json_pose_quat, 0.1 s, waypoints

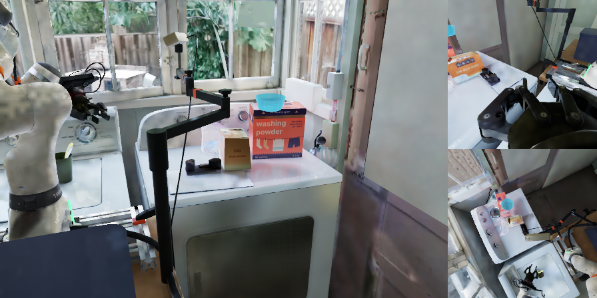R 405 -171 224, -76 -59 -29, -61 79 -1, 46. Camera -921 -194 565, 89 -30 -34, -32 -95 0
{"arm": {"position": [0.405, -0.171, 0.224], "rotation": [0.563, 0.257, -0.760, 0.196], "gripper": 0.046}}

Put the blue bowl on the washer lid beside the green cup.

{"arm": {"position": [0.400, -0.224, 0.234], "rotation": [0.524, 0.270, -0.792, 0.158], "gripper": 0.045}}
